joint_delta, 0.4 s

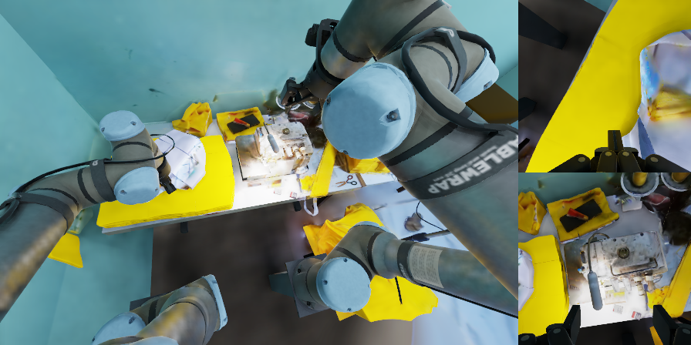R joints -62 -65 -106 -82 82 36, 418 -225 402, 34 0 -94, -16 -99 -6, 74. L joints -79 -84 -130 -56 89 -107, 397 190 114, -1 0 -100, 88 48 0, 0. Camera 69 4 740, 46 -19 -86, -22 -97 10

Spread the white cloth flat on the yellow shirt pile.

R480536482506494451506 L498494505501499498500
